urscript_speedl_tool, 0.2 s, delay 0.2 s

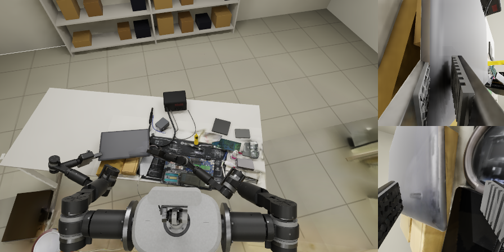R -277 1353 647, -80 44 41, 50 86 6, 60. L -634 1326 618, 65 50 57, 58 -81 6, 15. Camera 1428, 0 84 54, 100 0 0

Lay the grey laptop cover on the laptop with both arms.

speedl(in_tool([-0.001, 0.002, 0.001, 0.00, 0.00, 0.02]), a=5) # right
rq_move(63) # right
speedl(in_tool([-0.011, 0.008, 0.001, 0.00, 0.00, 0.00]), a=5) # left
rq_move(255) # left
